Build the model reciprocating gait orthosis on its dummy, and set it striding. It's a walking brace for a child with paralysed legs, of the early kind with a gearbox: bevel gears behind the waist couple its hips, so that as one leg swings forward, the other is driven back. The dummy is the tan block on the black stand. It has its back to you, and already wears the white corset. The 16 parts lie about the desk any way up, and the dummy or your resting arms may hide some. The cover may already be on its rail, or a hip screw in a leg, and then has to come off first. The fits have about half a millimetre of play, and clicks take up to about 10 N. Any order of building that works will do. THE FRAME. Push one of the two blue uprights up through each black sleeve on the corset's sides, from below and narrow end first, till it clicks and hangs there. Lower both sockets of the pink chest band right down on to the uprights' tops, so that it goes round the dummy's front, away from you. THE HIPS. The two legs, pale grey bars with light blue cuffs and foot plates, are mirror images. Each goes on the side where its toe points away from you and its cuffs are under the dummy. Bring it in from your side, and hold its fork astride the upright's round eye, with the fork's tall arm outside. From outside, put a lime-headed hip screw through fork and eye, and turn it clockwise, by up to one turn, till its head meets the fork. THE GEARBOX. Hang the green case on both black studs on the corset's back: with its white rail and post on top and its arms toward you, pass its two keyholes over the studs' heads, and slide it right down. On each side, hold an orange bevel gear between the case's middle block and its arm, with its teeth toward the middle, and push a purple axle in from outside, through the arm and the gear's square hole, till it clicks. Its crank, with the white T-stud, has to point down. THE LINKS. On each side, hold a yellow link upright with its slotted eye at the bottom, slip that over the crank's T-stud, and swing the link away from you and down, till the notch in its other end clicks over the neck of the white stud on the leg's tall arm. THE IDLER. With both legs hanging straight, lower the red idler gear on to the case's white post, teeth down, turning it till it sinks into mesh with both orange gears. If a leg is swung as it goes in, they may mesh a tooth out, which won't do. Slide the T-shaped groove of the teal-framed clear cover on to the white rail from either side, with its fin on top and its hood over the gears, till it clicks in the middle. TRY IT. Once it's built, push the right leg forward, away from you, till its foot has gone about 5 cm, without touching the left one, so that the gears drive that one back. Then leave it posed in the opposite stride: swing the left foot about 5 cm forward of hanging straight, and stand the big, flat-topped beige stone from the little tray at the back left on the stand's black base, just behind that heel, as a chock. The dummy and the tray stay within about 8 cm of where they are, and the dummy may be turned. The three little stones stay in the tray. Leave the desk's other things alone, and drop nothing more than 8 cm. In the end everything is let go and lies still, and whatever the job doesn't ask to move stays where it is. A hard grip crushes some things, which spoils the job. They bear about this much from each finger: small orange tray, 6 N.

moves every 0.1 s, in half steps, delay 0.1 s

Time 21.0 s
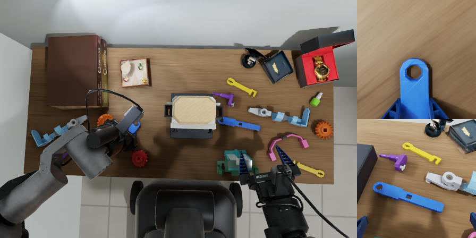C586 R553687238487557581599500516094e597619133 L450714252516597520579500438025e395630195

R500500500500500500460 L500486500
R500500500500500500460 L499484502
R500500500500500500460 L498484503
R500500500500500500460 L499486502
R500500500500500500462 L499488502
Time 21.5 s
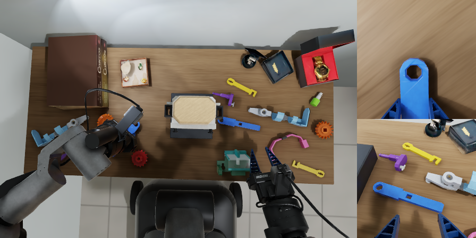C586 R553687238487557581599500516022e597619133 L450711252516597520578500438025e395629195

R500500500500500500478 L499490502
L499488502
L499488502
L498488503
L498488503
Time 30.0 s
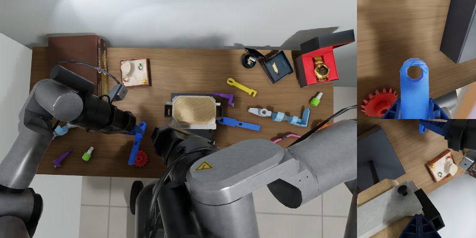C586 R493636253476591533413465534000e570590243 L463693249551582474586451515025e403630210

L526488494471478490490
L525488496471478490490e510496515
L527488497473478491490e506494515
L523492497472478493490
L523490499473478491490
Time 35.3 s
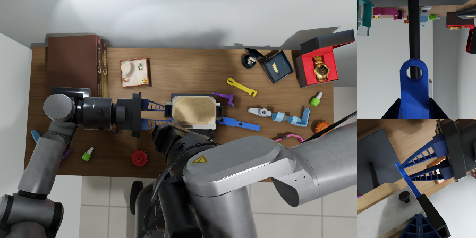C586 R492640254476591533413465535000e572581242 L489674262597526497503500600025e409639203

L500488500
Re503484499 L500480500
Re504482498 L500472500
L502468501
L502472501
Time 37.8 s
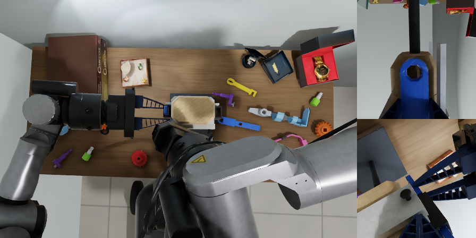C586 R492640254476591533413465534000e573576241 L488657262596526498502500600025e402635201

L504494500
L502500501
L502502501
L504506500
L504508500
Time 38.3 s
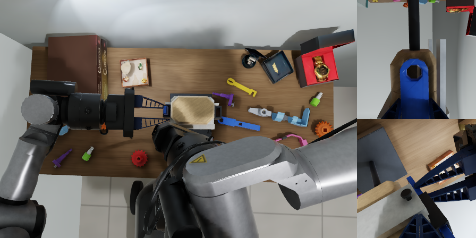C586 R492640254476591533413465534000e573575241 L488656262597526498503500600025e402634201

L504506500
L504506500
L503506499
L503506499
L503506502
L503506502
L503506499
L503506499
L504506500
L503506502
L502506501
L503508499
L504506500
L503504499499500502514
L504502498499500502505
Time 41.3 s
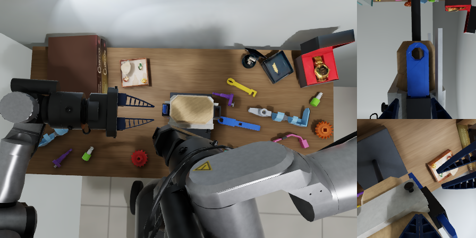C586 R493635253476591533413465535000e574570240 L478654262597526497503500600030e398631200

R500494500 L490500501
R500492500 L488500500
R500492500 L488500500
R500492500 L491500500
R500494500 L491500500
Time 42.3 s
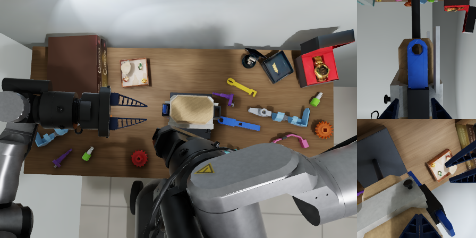C586 R494633252476591533413465535000e575570240 L474653262597526497503500600030e397630200

hold
R500498500499500502500e504504500
R502498497493504505500e509516500
R502498492482512511500e518532501
R504496493475518516500e526546499
R508494493466524520500e534558496
R516492493459528523500e541568489
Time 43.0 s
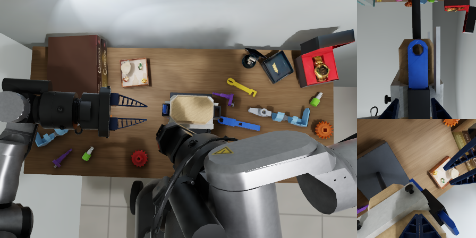C586 R495631250468593517423464553000e581580238 L474653262597526497503500600030e397630200

R524488495456532525500e548576481
R533486498452534528500e553582472
R543484501450536531500e556584463
R554484506448538530500e557582452
R565484507450536531500e555576444
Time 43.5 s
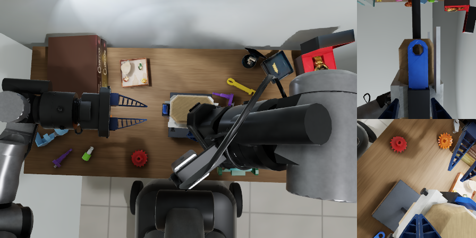C586 R504627249449586492449477583000e592596232 L474653262597526497503500600030e397630200

R573484509453536531500e554570437
R579486506456536528500e550562432
R580488504462532527500e544552431
R579488503467530525500e539542432
R572490502474526522500e533532438
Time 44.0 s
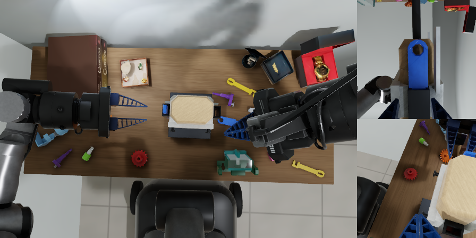C586 R523622250426565482478501597000e603610217 L474653262597526497503500600030e397630200

R563492499478522518500e525524448
R548496500486516513500e518516460
R530498501492510507500e511508476
R512500500496504502500e506502490
hold
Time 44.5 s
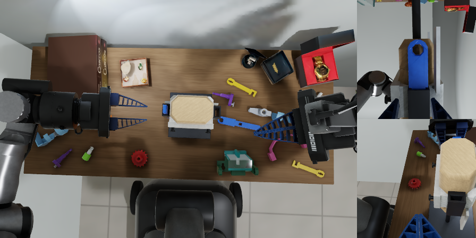C586 R533621249418555485488510599000e608615208 L474653262597526497503500600030e397630200

hold
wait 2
R499506506498502499500e501500498
R493524517497506498500e501500498
R483550530495512493500e501500498
R479578541493518489500e501500498
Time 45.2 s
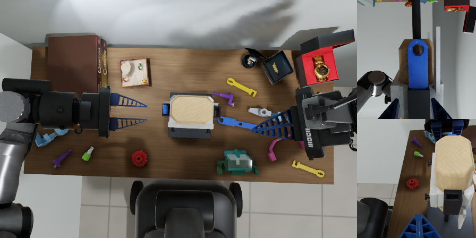C586 R531626253418556488493512599000e608615208 L474653262597526497503500600030e397630200

R480606544491520483500e501500498
R485630542491520479500e501500498
R494646535495520476500e502500497
R506660526499518474500e503500495
R518666513501514473500e504500493
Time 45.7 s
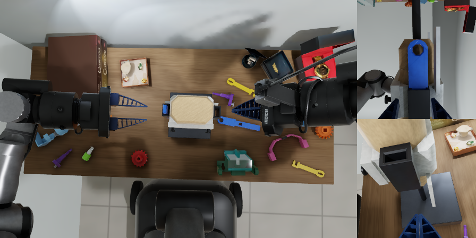C586 R529663265430572502517513598000e609615207 L474653262597526497503500600030e397630200

R531664497502510471500e505500491
R538654485504506472500e505500491
R542638475505504475500e505500491
R541618468506500478500e505498491
R537594468505498482500e505498491
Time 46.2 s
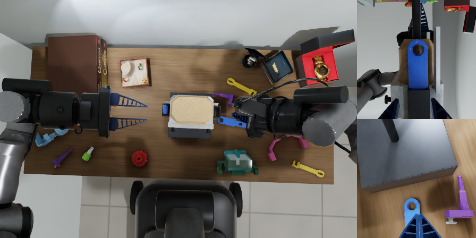C586 R537696263447584510523503597000e610614205 L474653262597526497503500600030e397630200

R529568473505496487500e504500493
R520538481502498492500e502500497
R508516491e501500498
R501504498
hold
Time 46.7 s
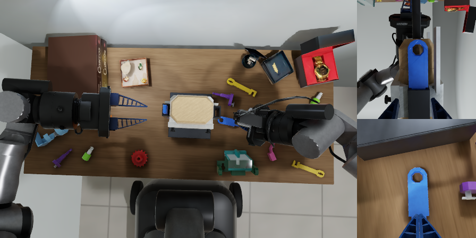C586 R541705259452587511522500598000e610615204 L474653262597526497503500600030e397630200

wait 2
R497508501500498500540
R495514502500498500540
R493512501500500500531
R492510502500500500511
R492510502
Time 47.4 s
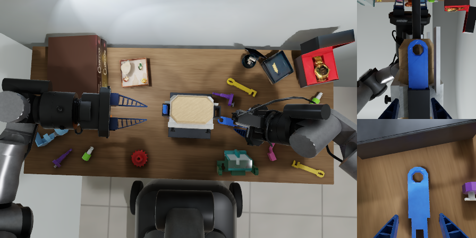C586 R540708259452587511522500598042e609616204 L474653262597526497503500600030e397630200

R492512502
R495506502
R495506502
R494508503
R492508502
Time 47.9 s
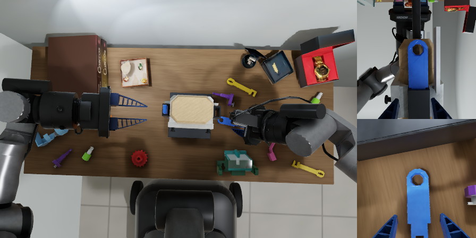C586 R539710259452587511522500598042e608618205 L474653262597526497503500600030e397630200

R494508503
R495508502
R495508502
R493508501
R493508501
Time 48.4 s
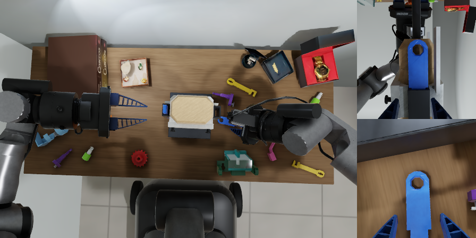C586 R538712260452587511522500598042e606619206 L474653262597526497503500600030e397630200

R492508502
R494508503
R495508502e497498510
R495506502e498496508
hold
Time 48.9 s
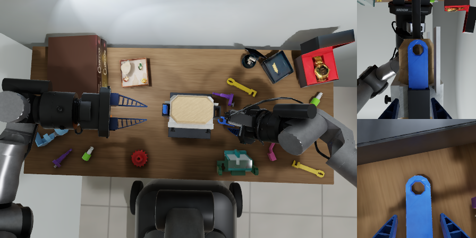C586 R537714260452587511521500598042e605620207 L474653262597526497503500600030e397630200

hold
R500500500500500500469
R500500500500500500469
R499500502500500500482
R499500502500500500487
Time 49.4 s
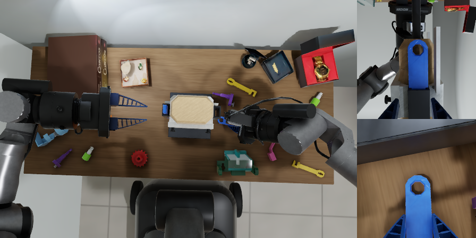C586 R537714260452587511522500598025e605620207 L474653262597526497503500600030e397630200

R498500499500500500487
R498500499500500500487
hold
hold
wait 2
R498494499 L500500500500500500470
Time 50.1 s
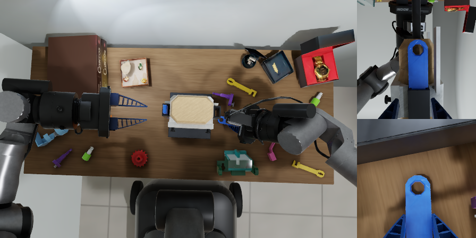C586 R537714260452587511522500598025e605620207 L474653262597526497503500600030e397630200

R500488500 L500500500500500500470
R502484501 L502500501500500500485
R505484503
R504486505
R504488505
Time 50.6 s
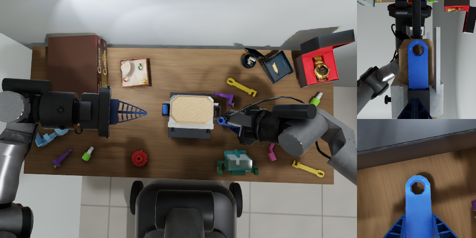C586 R536711260452587510521500598025e606618207 L474653262597526497503500600000e397630200

R502488504
R502488504
R502488504
R502486504
R504486505
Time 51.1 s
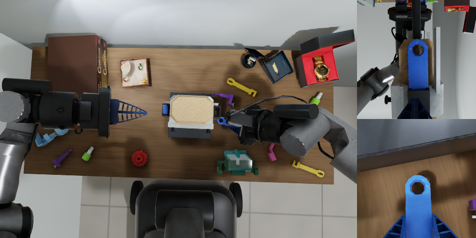C586 R536709259452587510522500598025e607617207 L474653262597526497503500600000e397630200

R504488505
R504488505
R502488504
R502488505
R502488504
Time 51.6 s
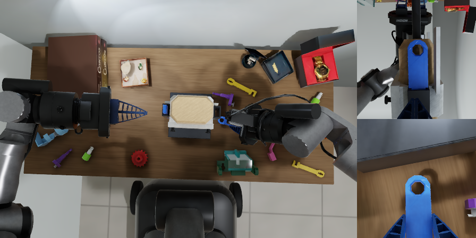C586 R536706259452587510521500598025e608616207 L474653262597526497503500600000e397630200

R504492505
R502496504
R502496504
R502498504
R502498504
R502498504
hold
R501494503491514504490
R499488502483528506490
R498488503481532505490
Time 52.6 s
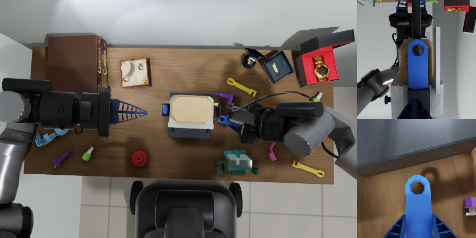C586 R536704260451587510532507595025e608615207 L474653262597526497503500600000e397630200

R496488502480532507490
R493486505480532507490
R494488506480532507490
R494488506480530507490
R494490503480530507490
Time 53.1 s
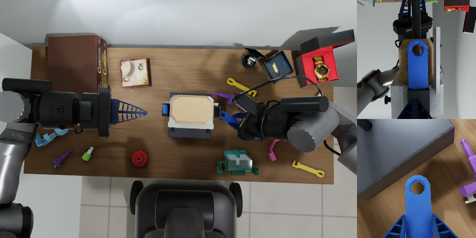C586 R535701261449585508557527578025e608615208 L474653262597526497503500600000e397630200

R493488505479530509490
R491488504479530509490
R492490507480532507490
R490490506479530509490
R490490506479530509490
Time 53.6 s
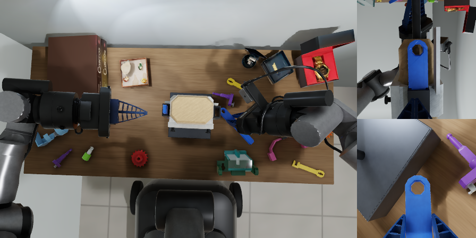C586 R533698262444583507573545551025e608615208 L474653262597526497503500600000e397630200

R492490507479530509490
R491488504479530509490
R491490504478530510490
R491490504478528510490
R493492505476530509490
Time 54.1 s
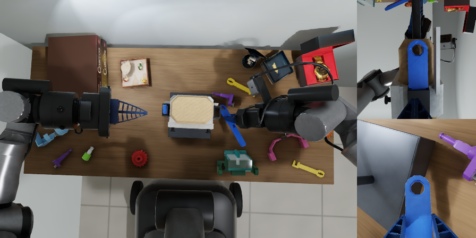C586 R531695264439579507579559519025e607615208 L474653262597526497503500600000e397630200

R489490503476530509490
R489490503476528509490
R489492503476528509490
R491492504476528509490
R489490503475526511490
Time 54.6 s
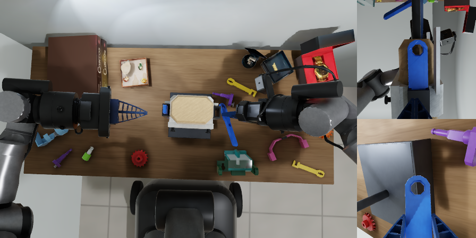C586 R529692264435575507574565484025e607615209 L474653262597526497503500600000e397630200

R489490503475528511490
R490492501473528510490
R490492501473526510490
R490492501473526510490
R488492500473524510490
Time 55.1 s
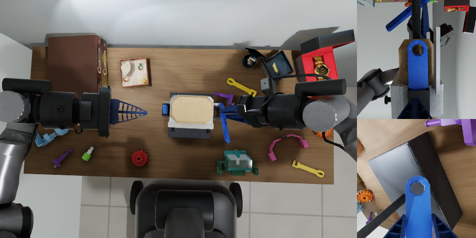C586 R526689265429570506559564450025e606616209 L474653262597526497503500600000e397630200

R489492499472524512490
R487490499472524512490
R488492498471524511490
R488492498471524511490
R489494496471522511490
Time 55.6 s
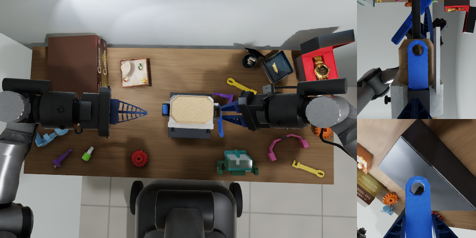C586 R524686265423564505538552424025e606617209 L474653262597526497503500600000e397630200

R489494496471522511490
R487494495471522511490
R487494495471522511490
R488494493469522510490
R487494490467520509490
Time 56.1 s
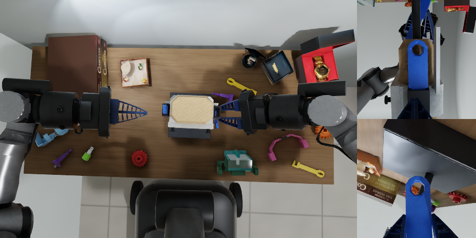C586 R520684264418557505516531406025e606618208 L474653262597526497503500600000e397630200

R487494490468518512490
R486494492468518512490
R487494490467520509490
R485494489467518509490
R492498491483510506490
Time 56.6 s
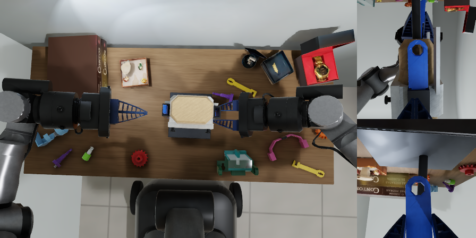C586 R517681263414550504496502400025e606619208 L474653262597526497503500600000e397630200

R498502495
R498502495
hold
L502482501512502500500e495494502
L512430502542510499500e483476506
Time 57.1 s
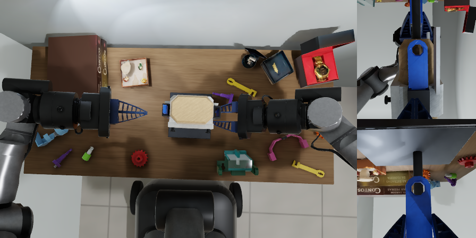C586 R517681262413550504495501400025e606619207 L475652262597526498503497600000e396628201

L526372494575522497500e470454513
L537342475594530496500e463440516
L545348450594532496500e465438513
L541380436577530498500e471444507
L526428450548520500500e482462504
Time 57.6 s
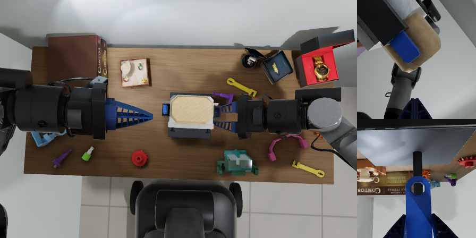C586 R517681262413550504495501400025e606619207 L484618254597525493523430567000e390618203

L510472478519508499500e493484501
L503494495
L500500500
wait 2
L501502498503502502500e499498502
L506504494508504502500e502498505
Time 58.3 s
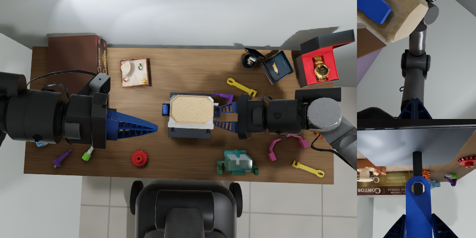C586 R517681262413550504495501400025e606619207 L486614251596525492525424560000e388615204

L510508490516510504500e506500510
L518514485525516505500e509502517
L525516480533520507500e512502523
L528520475539524508500e515502527
L532520472544530507500e519500531
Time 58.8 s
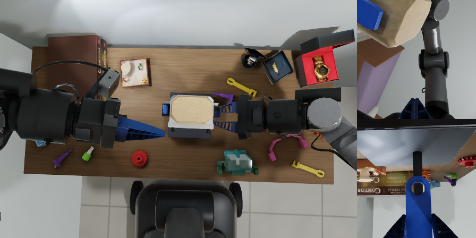C586 R517681262413550504495501400025e606619207 L490618247593534486537413534000e391614208

L532524472551534508500e522498538
L532528472555538508500e526496540
L532530472560542509500e530494545
L532532472563546510500e533492547
L530532476566550510500e536488550
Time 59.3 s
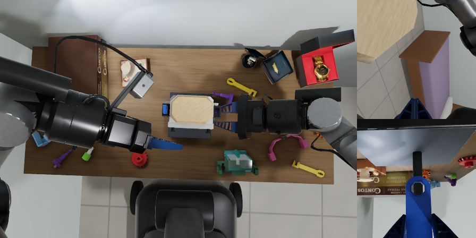C586 R517681262413550504495501400025e606619207 L498626241582552476545415472000e397613218

L527532481568554509500e539482550
L524534486568558509500e541480549
L522532490569560512500e543476550
L521530496569562512500e545472546
L517524503569564512500e546470545
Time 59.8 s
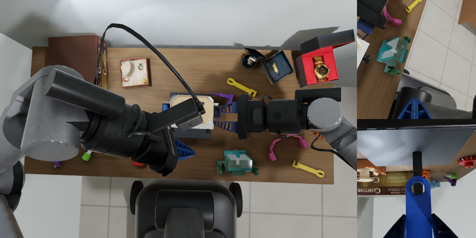C586 R517681262413550504495501400025e606619207 L504636239561576479512465407000e408607231

L516522509566564514500e546468540
L515516513565564516500e547464538
L512512519563564515500e546464533
L510506522560562516500e543464529
L512502523556560518500e545462526
